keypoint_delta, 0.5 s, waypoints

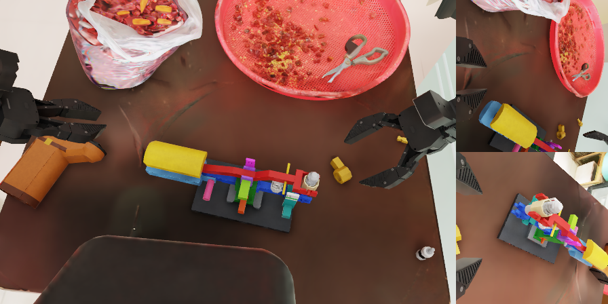R 255 696 328, -66 75 -10, -20 -4 98, 86. L -261 641 390, 68 67 31, 42 0 -91, 30. Camera 819, 0 89 45, 100 0 0

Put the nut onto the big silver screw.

R505531555572522476518530468 L500500500502500496498500504
